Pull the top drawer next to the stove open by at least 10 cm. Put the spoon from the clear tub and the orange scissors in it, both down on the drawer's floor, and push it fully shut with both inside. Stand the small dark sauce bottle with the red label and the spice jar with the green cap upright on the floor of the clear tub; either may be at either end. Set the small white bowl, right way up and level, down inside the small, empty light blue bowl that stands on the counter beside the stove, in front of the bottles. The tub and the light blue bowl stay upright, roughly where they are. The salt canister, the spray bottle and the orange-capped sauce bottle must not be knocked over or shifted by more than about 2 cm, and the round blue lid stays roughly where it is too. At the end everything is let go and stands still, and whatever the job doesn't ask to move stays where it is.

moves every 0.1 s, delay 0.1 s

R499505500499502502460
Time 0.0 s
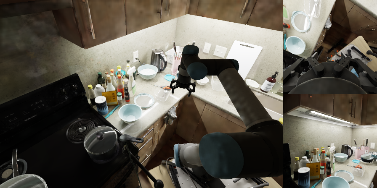C541 R561653423500600500596500472085

R498511499497504503460
R495527498493510508460
R493542497488515512490
R489565496482523519476
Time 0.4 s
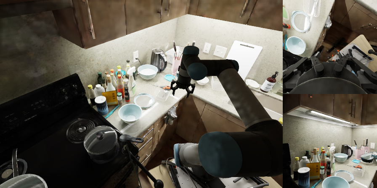C541 R561655423497600498595502469062

R486583496477530524491
R483600495472536529500
R481612495468541533500
R480619494466544536500
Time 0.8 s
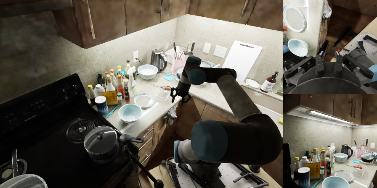C541 R558674422477596484584511447045

R479623494465546537500
R475623496465545538500
R472622499466543538500
R466616504469536537500
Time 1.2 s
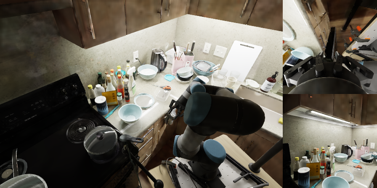C541 R553703422442577473555513418045

R461610509473531536500
R458597513478523533500
R457587515483517530500
R460571515488511525500
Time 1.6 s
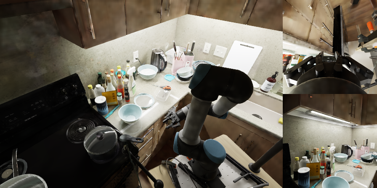C541 R544730425416550477529504404045

R464560515491507521500
R472544512494504516500
R479533510496503512500
R486521506498502508500
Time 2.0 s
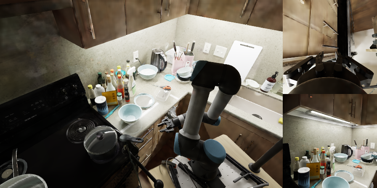C541 R536745429407531480521500402045

R491512503499501505500
R495506501
R497503500
R498501499
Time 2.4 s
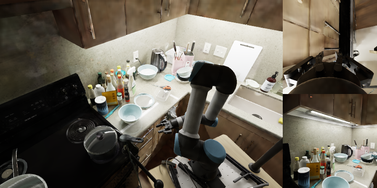C541 R533749430405526481520501402045

hold
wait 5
R498502502
R495504504
R488509510
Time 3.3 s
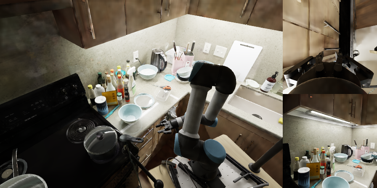C541 R533749430405526481520500402045

R482514516
R478515514
R476514510
R477510503
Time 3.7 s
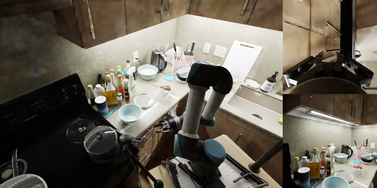C541 R529752432405526481520500402045

R480507496
R487504492
R493502489500499500500
R501501487
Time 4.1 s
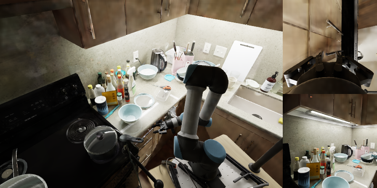C541 R524754432405526481520500402045

R508500486500498500500
R516500481500496499500
R523500477500495499500
R533499468500493499500
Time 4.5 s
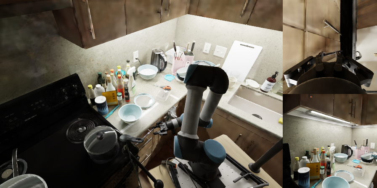C541 R525754429406526479521500402045

R541499461499491500500
R548499454499490500500
R553499449500489500500
R556498446500488500500
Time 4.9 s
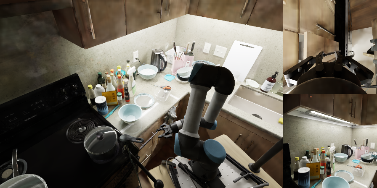C541 R534754421407526473528500404045

R557498445500488500500
R554498448500488500500
R550498451500489500500
R543498458500491500500
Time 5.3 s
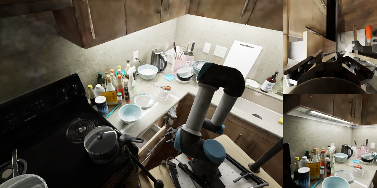C541 R548754408410526465537500407045

R537498463500492500500
R528498472500494500500
R521498479500495500500
R513498486500497500500
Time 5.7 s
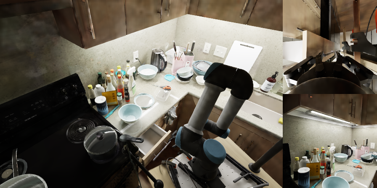C541 R557754400413526459543500410045

R508499492
R504499495
R502499497
R501499498
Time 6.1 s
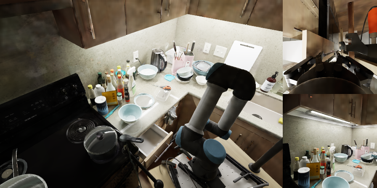C541 R559754397413526457544500410045

R501499498
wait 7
R503498504
R506495508
R510486511500499499500
R513478515
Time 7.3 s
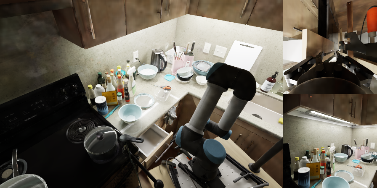C541 R560753397414526457545500411045

R512462514502497496500
R510448512503495494500
R504438516507492490500
R499433520510489487500
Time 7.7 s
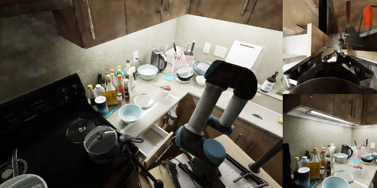C541 R563745400415528455547500412045

R488434534517485481500
R478436547523481476500
R467436562530477470500
R459435574536473466500
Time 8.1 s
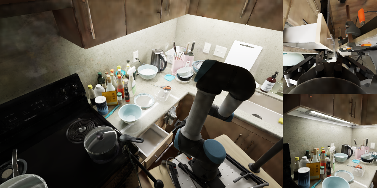C541 R561730407427546450557502418045

R455436586539471463500
R454436595542469462500
R458442604541470462500
R462448612541471463500
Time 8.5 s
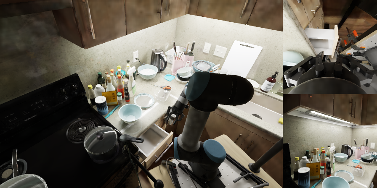C541 R553716426458579455577504436045

R470458618538473466500
R477467623536474468500
R486478622532477472500
R492487620528480475500
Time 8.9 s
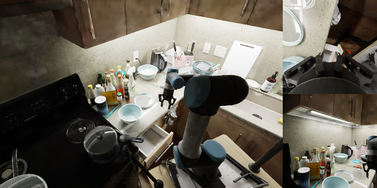C541 R546706453493597478590496457045

R497493610524483479500
R500498601520485481500
R501500585517488485500
R501501572514490487500
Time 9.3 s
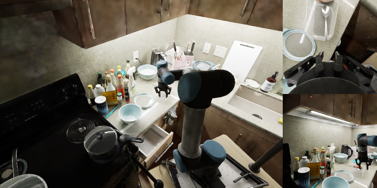C541 R546703480514599499594486469045

R500501554510492491500
R499501540507494493500
R498501526504496496500
R497502516503498498500
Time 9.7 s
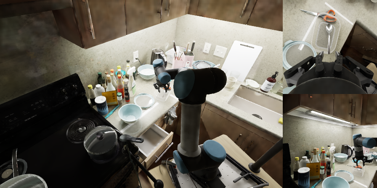C541 R546703494523597510595480474045

R497502509
R497502505
R497502503
R497502502
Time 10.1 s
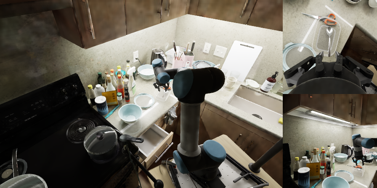C541 R546703497524596512595479475045

R497501502
R498501501
hold
hold
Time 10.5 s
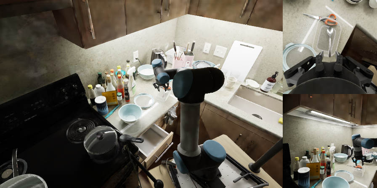C541 R546703497524596512595480475045

hold
hold
R502504500500500500478
R503507501500500500478
R506519503500501500478
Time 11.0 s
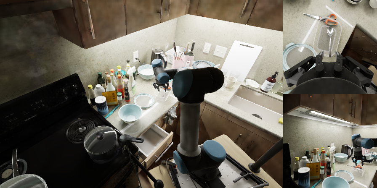C541 R546704497524596512595480475045

R510529504
R512536505499502500493
R513540505
R512538504
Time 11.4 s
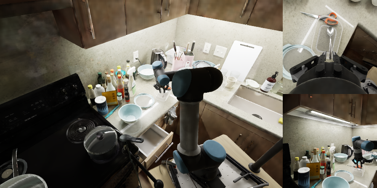C541 R547709498524596512595480475023

R511535503
R509528502
R508523501
R506515500
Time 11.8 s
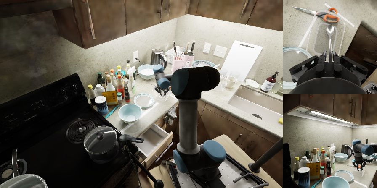C541 R549717499524596512594480474023

R504510500
R503506499
R503504499
R503503499
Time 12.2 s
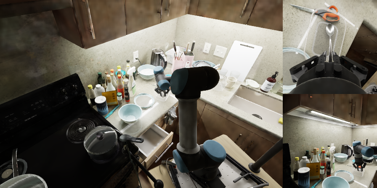C541 R550720500524596512594480474023

R503502499
R502502499
R502501499
hold
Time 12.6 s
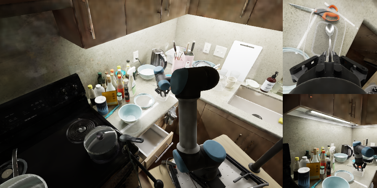C541 R550720500524596511594480474023

hold
hold
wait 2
R499499500500500500477
R499499500501500500477
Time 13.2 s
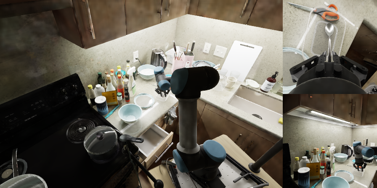C541 R551721499524596511594480474023

R499499500500500500477
hold
R499499500500500500488
R499499500500500500488
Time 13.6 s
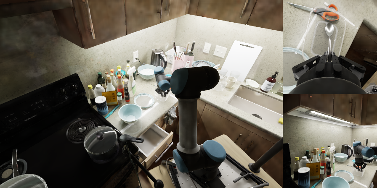C541 R551721499524596511594480474012

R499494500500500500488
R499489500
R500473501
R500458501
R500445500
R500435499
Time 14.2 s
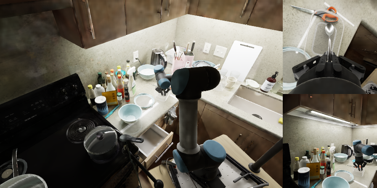C541 R550716499524596511594479474012

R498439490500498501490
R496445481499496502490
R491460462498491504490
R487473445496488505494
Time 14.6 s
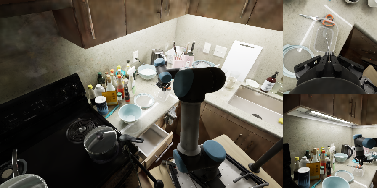C541 R550702497523597511595480475003

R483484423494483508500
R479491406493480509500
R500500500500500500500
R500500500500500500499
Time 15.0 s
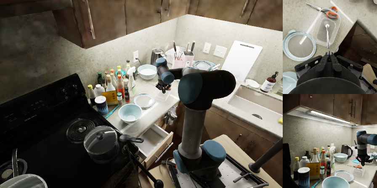C541 R547697482517598509598484487001

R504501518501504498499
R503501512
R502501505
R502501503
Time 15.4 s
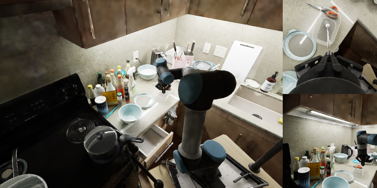C541 R547696483518598509598484486001

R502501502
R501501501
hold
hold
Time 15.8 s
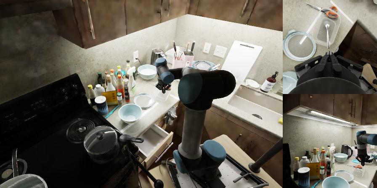C541 R547697484518598509598483485001

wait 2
R501499506502499501522
R501497511504498502522
R503495525509496504522
R503494535512494506522
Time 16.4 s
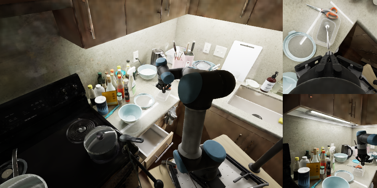C541 R547696485517598511598484486008

R504505537512494506508
R505516535511495505500
R506533529507497504500
R506546524504498502500
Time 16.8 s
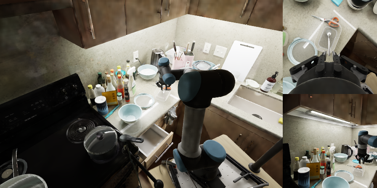C541 R548697494512597521599490489023

R506554519
R506558516
R505553512
R505547510
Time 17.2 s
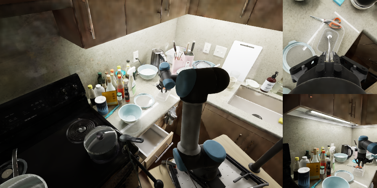C541 R550708499511597523599491489023

R504538507
R503530506
R501520503
R500513501
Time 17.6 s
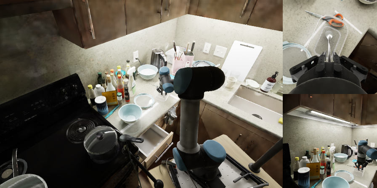C541 R551718501511597523599491489023

R500507500
R500504499
R500503499
R499502499
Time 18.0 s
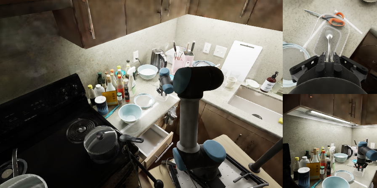C541 R551720502511597523599491489023

R499502499
hold
hold
hold
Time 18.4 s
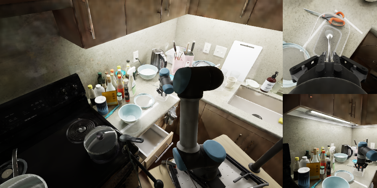C541 R551721502511597523599491490023

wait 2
R500499500500500500477
R500499500500500500477
R500499500500500500477
hold
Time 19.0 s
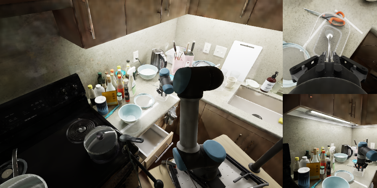C541 R551721502511597523599491490017

R500499500500500500490
R500499500500500500490
R500499500500500500490
R500494500
R500488500
R500472500
R500458501
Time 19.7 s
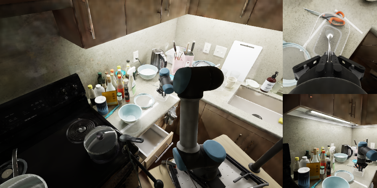C541 R551720501511597523599491490010

R500444500
R499434499
R497438489500498501490
R495445480499497501490
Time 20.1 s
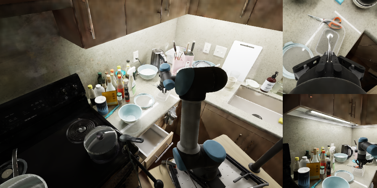C541 R551709501511597522599491490010

R491460459497494502490
R487473442494492502490
R482484420492489503490
R478491403490487503490
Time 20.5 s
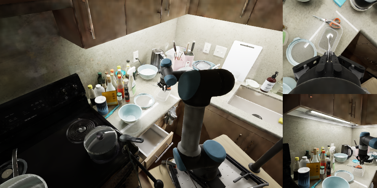C541 R549698493509598520600492494010

R476495391489486504490
R475497385488485504490
R477501382487482503490
R479505381487479502490
